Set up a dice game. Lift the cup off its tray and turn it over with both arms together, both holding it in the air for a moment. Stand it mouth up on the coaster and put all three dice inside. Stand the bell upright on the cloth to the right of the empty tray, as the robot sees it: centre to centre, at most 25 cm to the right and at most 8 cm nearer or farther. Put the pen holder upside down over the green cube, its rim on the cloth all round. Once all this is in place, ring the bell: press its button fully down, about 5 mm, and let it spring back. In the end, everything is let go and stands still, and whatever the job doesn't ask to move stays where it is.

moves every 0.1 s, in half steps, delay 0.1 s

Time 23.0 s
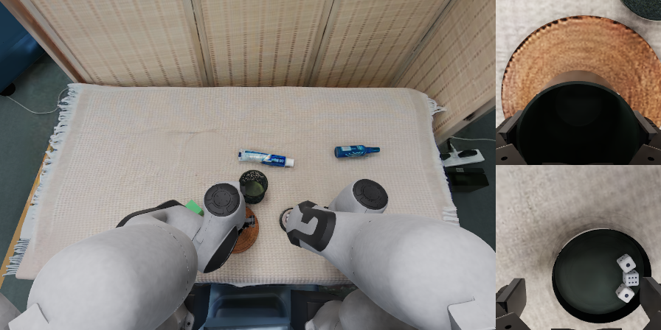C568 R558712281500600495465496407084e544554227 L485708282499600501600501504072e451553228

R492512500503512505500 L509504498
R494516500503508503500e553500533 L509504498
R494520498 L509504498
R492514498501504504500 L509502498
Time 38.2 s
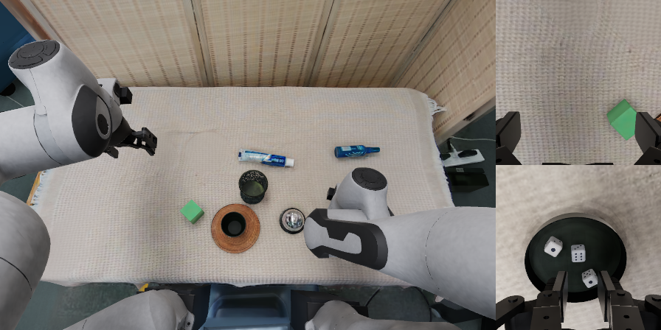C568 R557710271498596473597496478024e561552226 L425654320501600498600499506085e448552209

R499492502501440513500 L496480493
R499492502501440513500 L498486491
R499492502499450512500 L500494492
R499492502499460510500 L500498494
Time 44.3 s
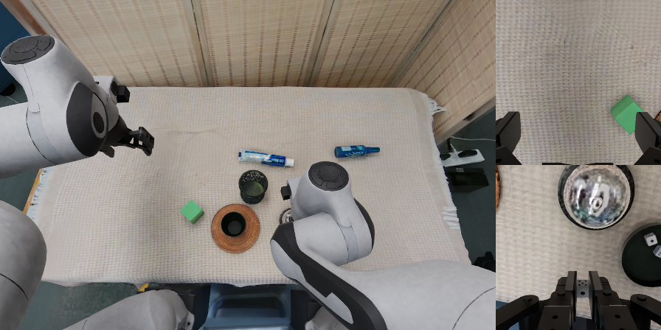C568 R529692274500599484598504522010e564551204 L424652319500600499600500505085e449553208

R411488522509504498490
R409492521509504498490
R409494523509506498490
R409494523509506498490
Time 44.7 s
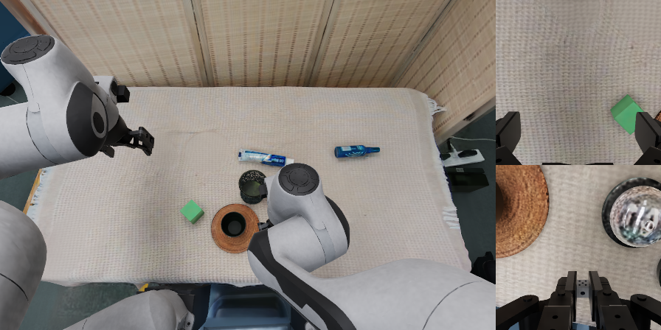C568 R516691277500599489597503523010e561551207 L424652319500600499600500505085e449553208

R409494523509506498490
R406496525508506500490
R408496525506506500490
R437498520504506499490
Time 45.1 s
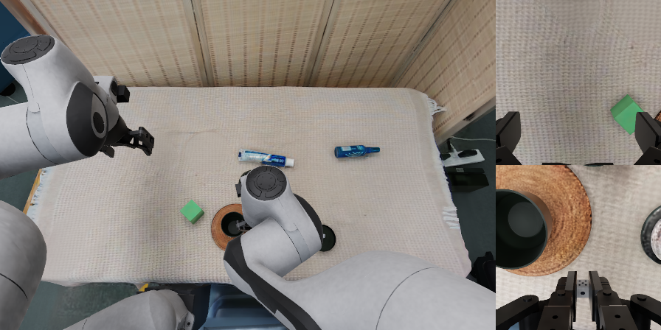C568 R501690279500600494597502523010e556551213 L424652319500600499600500505085e449553208

R445498521504506499490
R453498521505506497490
R455496521507506498490
R464496519507504498490
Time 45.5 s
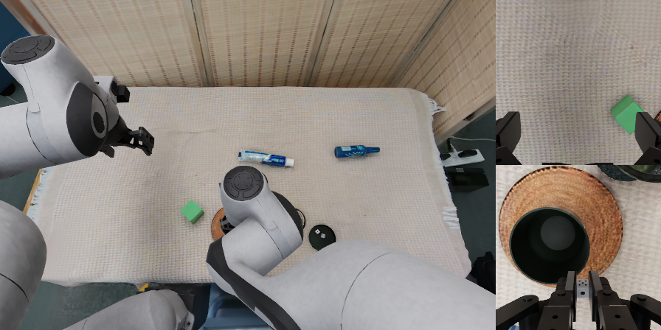C568 R492691280499600495598503522010e552551217 L424652319500600499600500505085e449553207

R472500519507504498490
R482504520507504496490
R487506519507504496490
R489508518507504496490
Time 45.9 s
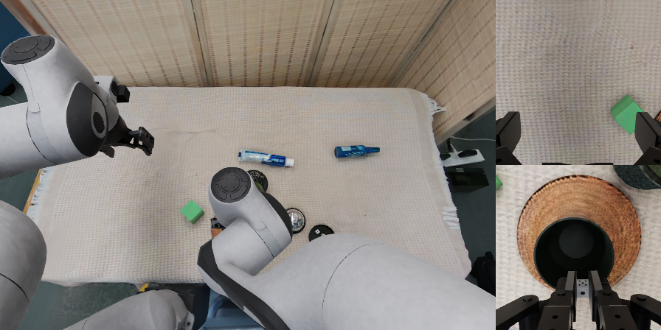C568 R488692281498600496598502521010e550552220 L424652319500600499600500505085e449553207

R489506518505502495490
R489506518505502495490
R489504518507502498490
R493502517507504498490
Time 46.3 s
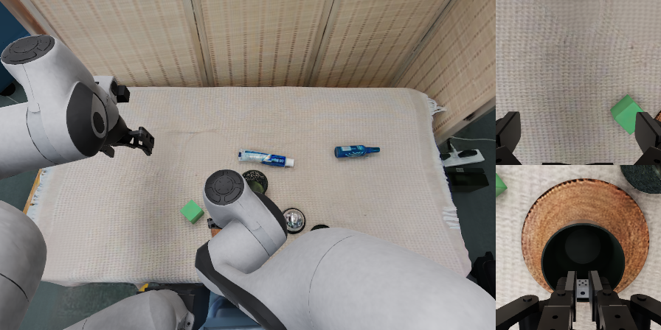C568 R486694281499600497598502522010e548552222 L424652319500600499600500505085e449553207

R500498516505504497490
R504494516505504497490
R504492516505502497490
R506490516505502497490
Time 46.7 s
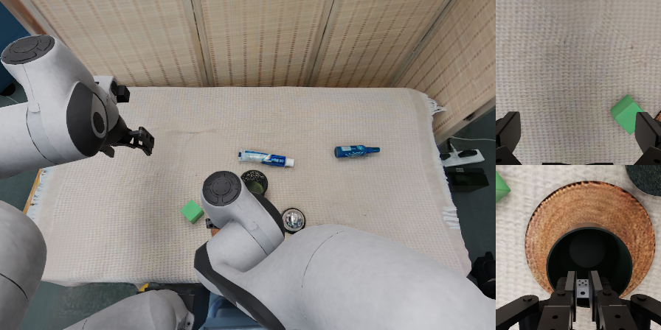C568 R485695281498600498598502522010e547553224 L424652319500600499600500505085e449553207

R507490514505502497490
R507492512505502497490
R508494510
R508494508
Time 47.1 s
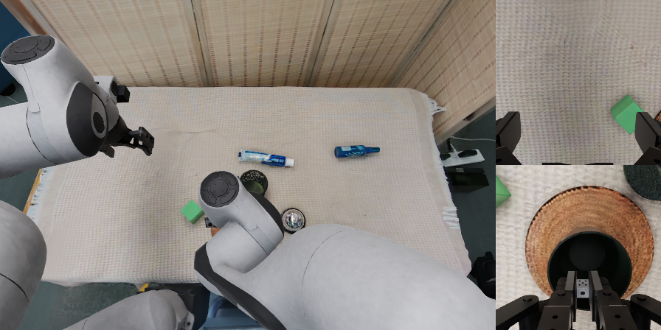C568 R485694282499600500598501521010e547553224 L424652319500600499600500505085e449553207

R509496506
R507496504
R504496501
R502496499
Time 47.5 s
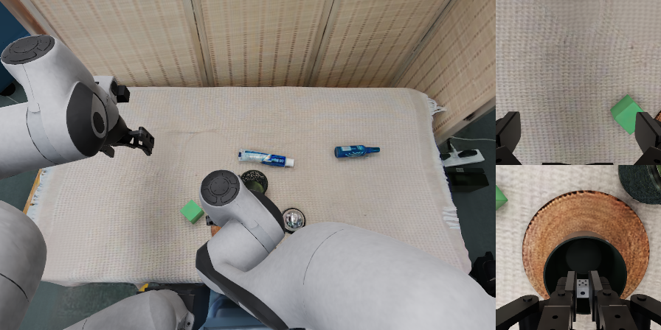C568 R485694283500600500598500520010e547553224 L424652319500600499600500505085e449553207

R503498497
R503498497
R503500495
R503500495
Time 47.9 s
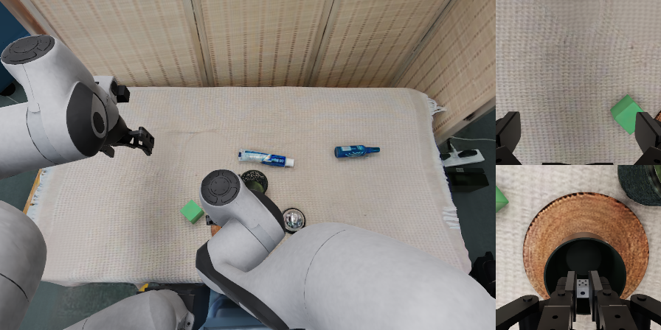C568 R485693283499600500598500520010e547553223 L424652319500600499600500505085e449553207

R503500495
R503500495
R503500495
R503500497
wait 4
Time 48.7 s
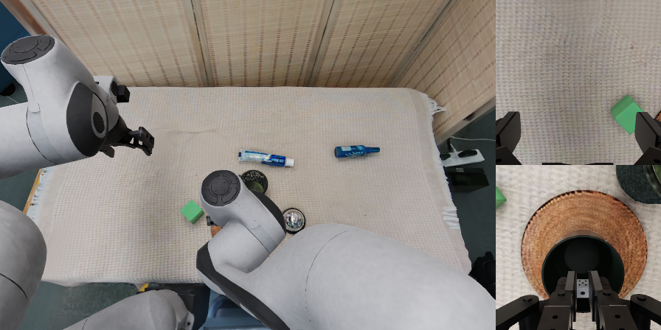C568 R486693283500600500598500520010e547552223 L424652319500600499600500505085e449553207

R502506501
R506512502
R506530502
R505548503
R500564506
R495574509
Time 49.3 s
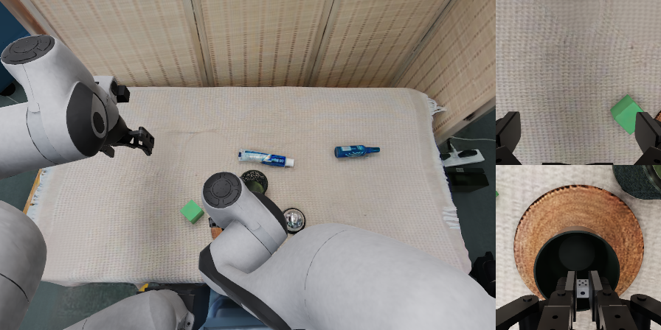C568 R488696282501600500598499522010e546553225 L424652319500600499600500505085e449553207

R491570510
R489562510
R489544511501504504490
R488528513501506504490
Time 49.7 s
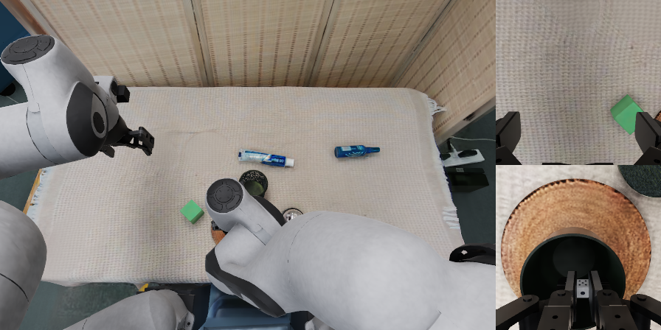C568 R488704281502600499597499523010e543555230 L424652319500600499600500505085e449553207

R488518515501506504514
R487512517503504505507
R485512517503504505507
R485512517503504505500
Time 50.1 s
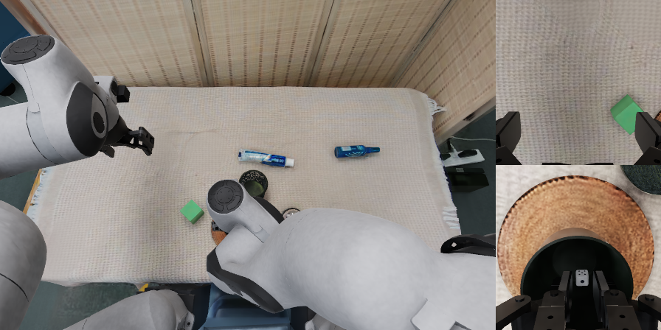C568 R488705282501600499598499522016e542555232 L424652319500600499600500505085e449553207

R490512514
R493510511
R495508505
R496504501
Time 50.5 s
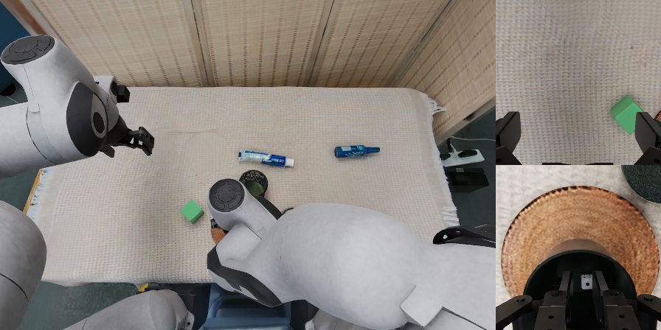C568 R487706283500600500598500520016e541556234 L424652319500600499600500505085e449553208

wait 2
R501496498
R501496498
R501496498
R503490490
R504484485
R506476485
R506468485
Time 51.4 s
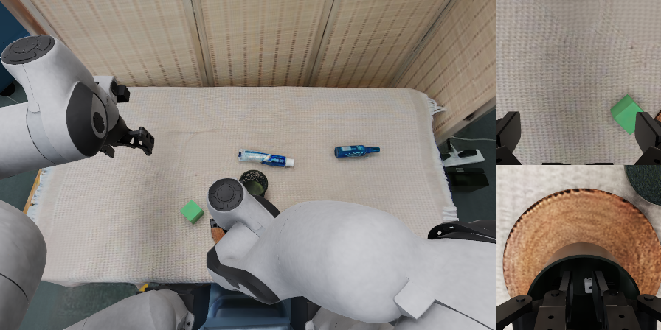C568 R486706284499600500598501521016e541556234 L424652319500600499600500505085e449553208

R508434484
R511400480
R544390476494488498500
R573390474494476500500
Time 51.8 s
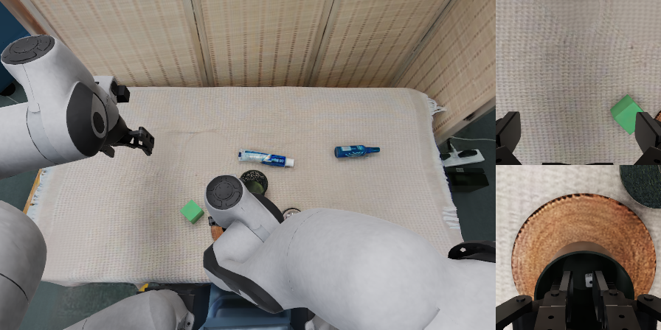C568 R486698284499600501598500521016e546554227 L424652319500600499600500505085e449553208

R599426470491468502511
R616462467491466504511
R619490465489466503509
R617502465489466503500
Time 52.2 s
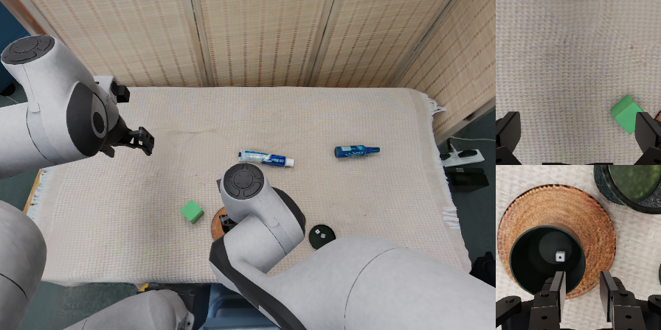C568 R499689284499600499593501536027e555551215 L424652319500600499600500505085e449553208

R613506466488464505500
R608504469488464505500
R606502468488464505500
R605500470488464505500
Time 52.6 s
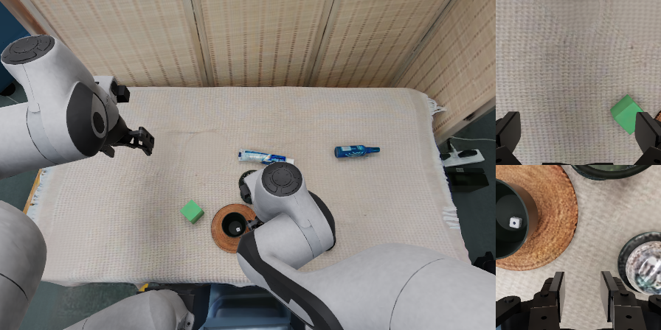C568 R515691282499600494586504551028e561551211 L424652319500600499600500505085e449553208

R605500470490464506500
R607500471490464506500
R607502471490462506500
R605502470490462506500
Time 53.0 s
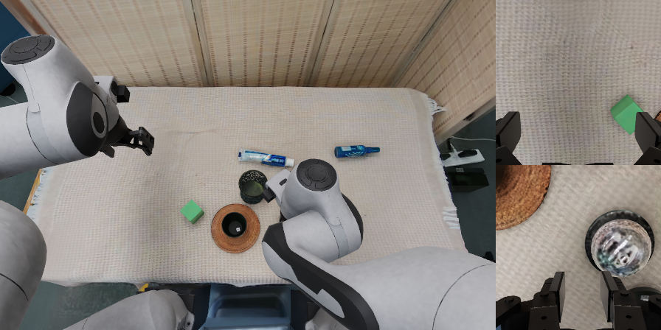C568 R531693281498599490575508566028e566551207 L424652319500600499600500505085e449553208

R603506471490462506500
R601510471490460506500
R597512470490460506500
R589528470488460505500
